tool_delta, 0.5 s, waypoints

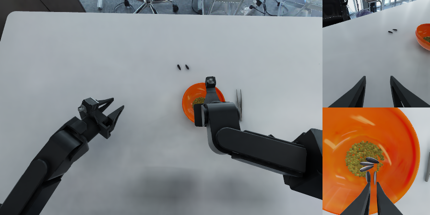R 156 503 86, 14 97 19, 99 -15 3, 9. L -143 452 105, 52 47 72, 81 0 -59, 39. Camera 552, 0 98 21, 100 0 0

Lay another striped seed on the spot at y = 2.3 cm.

R505503524500500502501 L500500500500500500501
